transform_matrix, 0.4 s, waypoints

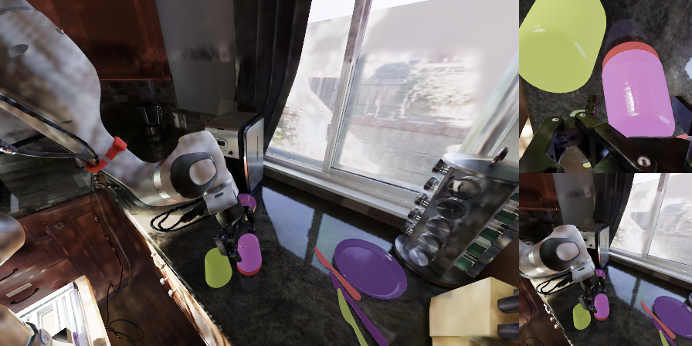R 451 -168 70, 8 -39 -92, 98 21 -1, 81. Camera 218 -415 504, 67 57 -48, 65 -76 0
matrix: -0.194 0.978 0.076 0.451 0.896 0.208 -0.392 -0.168 -0.399 -0.008 -0.917 0.070; gripper: 0.081

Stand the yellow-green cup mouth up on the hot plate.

matrix: -0.200 0.972 0.124 0.439 0.844 0.235 -0.483 -0.147 -0.499 0.008 -0.867 0.121
